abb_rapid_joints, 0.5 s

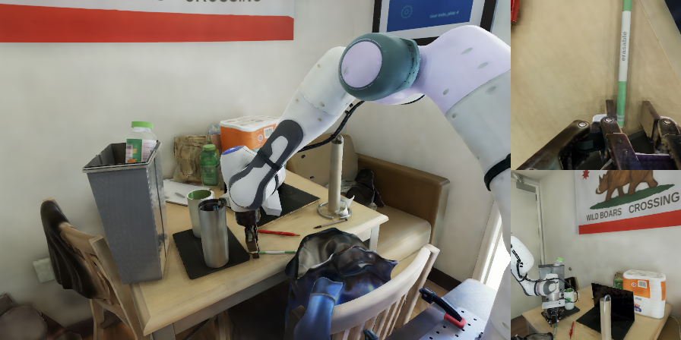R joints 1 45 12 -100 -23 136 -32, 609 117 14, -10 -12 -99, -85 53 2, 30. Camera -58 507 586, 80 -48 -36, -52 -85 -3
MoveAbsJ [0.7,45.2,12.4,-100.3,-23.0,136.2,-31.8], vmax, fine, tool0;
g_MoveTo 30.3;

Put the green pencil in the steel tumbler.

MoveAbsJ [0.6,45.0,12.5,-100.4,-23.1,136.1,-31.9], vmax, fine, tool0;
g_MoveTo 0.0;
